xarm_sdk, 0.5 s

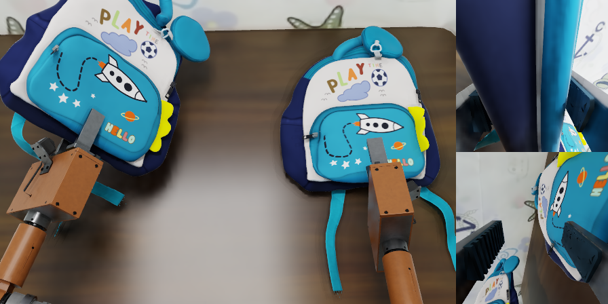R 364 -234 158, 94 -3 -33, -33 -17 -93, 58. L 412 223 211, 95 -30 -11, -13 -67 73, 46. Camera 61 9 957, 37 -1 -93, -2 -100 0
right.set_servo_cartesian([363.9, -233.8, 158.1, -109.5, -9.8, -88.5])
right.set_gripper_position(557)
left.set_servo_cartesian([411.8, 223.2, 211.1, 98.2, -42.2, 66.8])
left.set_gripper_position(440)

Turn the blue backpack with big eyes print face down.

right.set_servo_cartesian([332.9, -245.0, 133.0, -116.4, -0.2, -95.2])
right.set_gripper_position(850)
left.set_servo_cartesian([411.4, 213.8, 235.6, 93.2, -65.5, 70.7])
left.set_gripper_position(0)
